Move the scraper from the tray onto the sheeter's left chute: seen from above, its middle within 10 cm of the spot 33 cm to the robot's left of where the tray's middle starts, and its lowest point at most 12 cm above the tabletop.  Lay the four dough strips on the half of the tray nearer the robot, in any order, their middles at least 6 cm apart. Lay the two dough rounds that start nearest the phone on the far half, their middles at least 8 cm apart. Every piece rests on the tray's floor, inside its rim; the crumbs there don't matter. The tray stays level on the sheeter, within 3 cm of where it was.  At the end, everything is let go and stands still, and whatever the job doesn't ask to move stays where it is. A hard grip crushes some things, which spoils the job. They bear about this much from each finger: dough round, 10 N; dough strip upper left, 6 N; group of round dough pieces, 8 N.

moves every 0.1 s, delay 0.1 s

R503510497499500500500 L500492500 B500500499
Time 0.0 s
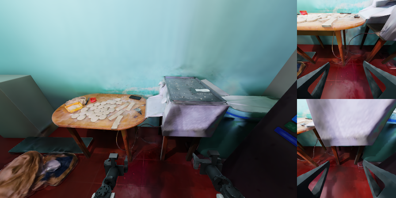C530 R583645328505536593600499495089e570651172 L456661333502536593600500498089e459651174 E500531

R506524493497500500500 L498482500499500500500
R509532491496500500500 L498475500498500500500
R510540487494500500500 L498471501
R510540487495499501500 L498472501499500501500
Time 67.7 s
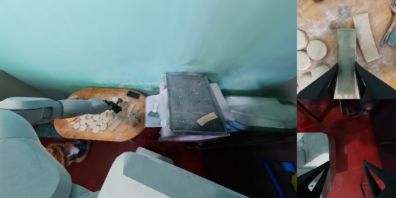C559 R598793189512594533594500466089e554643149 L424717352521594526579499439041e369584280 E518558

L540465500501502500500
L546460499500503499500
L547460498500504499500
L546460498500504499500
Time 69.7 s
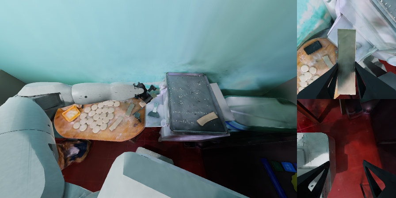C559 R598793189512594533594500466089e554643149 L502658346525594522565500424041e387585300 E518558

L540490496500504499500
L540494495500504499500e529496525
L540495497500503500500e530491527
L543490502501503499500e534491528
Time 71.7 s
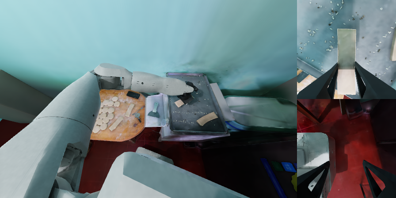C559 R598793189512594533594500466089e554643149 L572655340528594517551500414041e450583327 E518558

L541498495500503499500e540493502
L543495496
L541497496501502499500
L541499494
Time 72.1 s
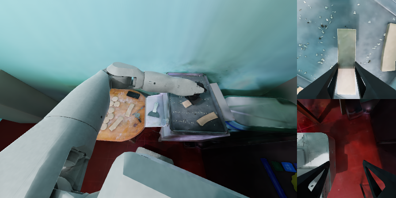C559 R598793189512594533594500466089e554643149 L586655339529594516549500413041e464582327 E518558

L541499494500503500500
L541499494
L541499494
L538504494
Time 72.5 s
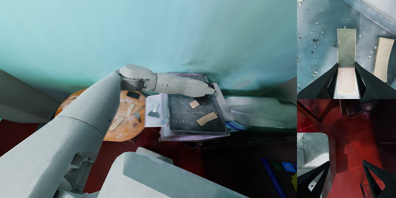C559 R598793189512594533594500466089e554643149 L602656338529594516547500412041e480583324 E518558

L533508494500502500500
L521507494
L512511496
L507515497
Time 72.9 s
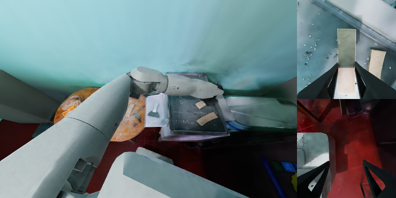C559 R598793189512594533594500466089e554643149 L612657336530594515545500411041e489583320 E518558

L505516500
L505513497
L505509496
L504508497
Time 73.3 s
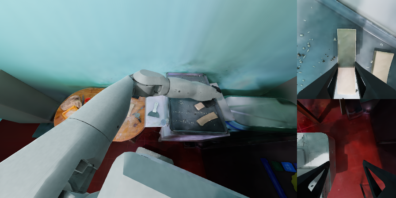C559 R598793189512594533594500466089e554643149 L612664336529595515545500411041e491586318 E518558

L503505499
L503505499e501508495
L503507498e501510495
L502509496
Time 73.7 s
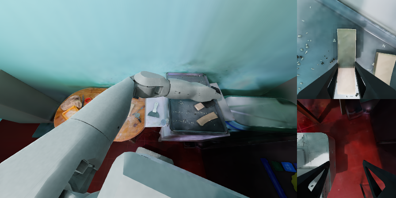C559 R598793189512594533594500466089e554643149 L613665338530594516546501411041e492587317 E518558

L500508495
L502502497
L503500498
L503499498
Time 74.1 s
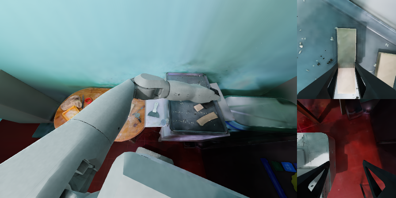C559 R598793189512594533594500466089e554643149 L612668336529594515546500411041e492589317 E518558

L502499498
L502499498
L502499498
L501499498
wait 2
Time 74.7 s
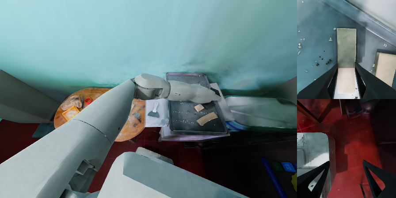C559 R598793189512594533594500466089e554643149 L613668336529594515545500411041e492589316 E518558

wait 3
L500499501500500500534
L500499501500500500534
L500487500500500499521
L500475500
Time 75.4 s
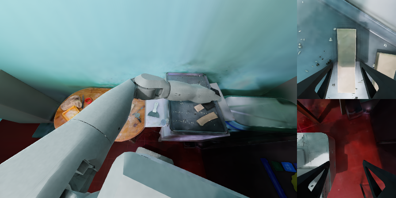C559 R598793189512594533594500466089e554643149 L613667336530594515545500411073e492589317 E518558

L491466502
L482464506501499500500
L470477507500498501500
L463489508500497501500
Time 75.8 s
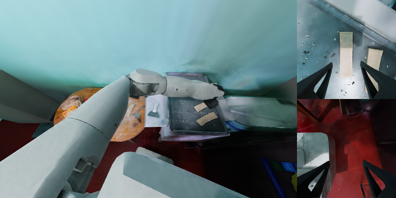C559 R598793189512594533594500466089e554643149 L609654336531594516546500411074e485585321 E518558

L459497508500496501500e463489514
L459502506499496500500e462488512
L461499507500496500500
L462494510501496500500
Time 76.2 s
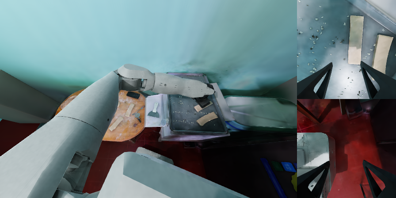C559 R598793189512594533594500466089e554643149 L593655337529594517550500413074e471582326 E518558

L461497507500496500500
L461499506500495500500
L460500506500495500500
L461500505500495500500
